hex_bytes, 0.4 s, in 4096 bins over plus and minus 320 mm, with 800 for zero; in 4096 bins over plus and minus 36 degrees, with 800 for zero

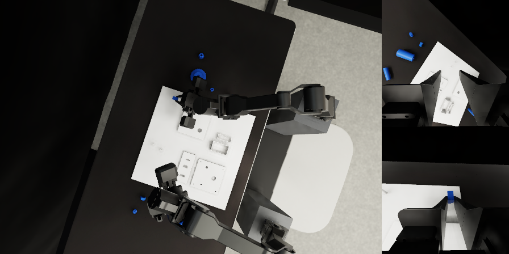R -48 1138 148, -79 57 24, 28 -2 96, 9. L -87 988 -146, -41 87 26, -20 -36 91, 36. Camera 1196, 0 100 4, 100 0 0

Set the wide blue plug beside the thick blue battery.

87A6B97B88E394069BFC98017FC8018058037EB929
